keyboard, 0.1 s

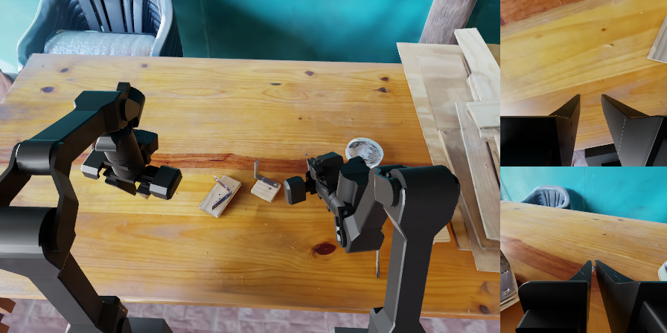R 144 703 534, -31 27 91, 94 -5 33, 4. L -228 659 421, 0 100 0, 95 0 -30, 25. Camera 739, 0 80 60, 100 0 0

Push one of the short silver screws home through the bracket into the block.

R> a13 s6 q1 x3
